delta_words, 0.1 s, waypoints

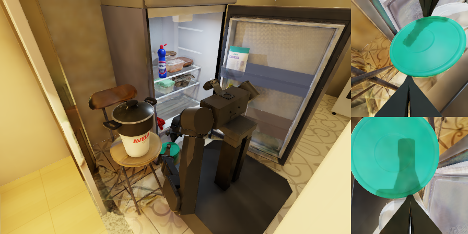R -18 941 1026, -20 91 -36, -76 9 65, 0. L -79 936 856, -16 65 74, 96 27 -3, 0. Camera 1224, 0 56 83, 100 0 0

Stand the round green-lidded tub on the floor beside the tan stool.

R left 14 up 1 near 35 tipnear 2 ccw 3 tipleft 2 L left 7 up 7 away 14 tipaway 2 cw 3 tipright 1
